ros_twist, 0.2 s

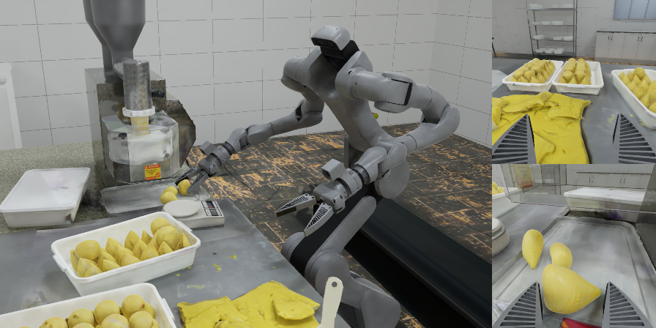R 311 -552 23, 88 7 -47, 8 -100 0, 93. L 349 265 212, 94 1 -35, 2 -100 1, 119. Base. Camera 1143 1320 865, -49 -80 -34, -85 52 0

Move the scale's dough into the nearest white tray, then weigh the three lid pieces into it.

right_twist: {linear: {x: 0.000, y: 0.001, z: -0.002}, angular: {x: 0.00, y: 0.01, z: 0.00}}
right_gripper: {position: 0.093}
left_twist: {linear: {x: 0.000, y: 0.000, z: 0.000}, angular: {x: 0.00, y: 0.00, z: 0.00}}
left_gripper: {position: 0.119}
cmd_vel: {linear: {x: 0.000, y: 0.000}, angular: {z: 0.00}}
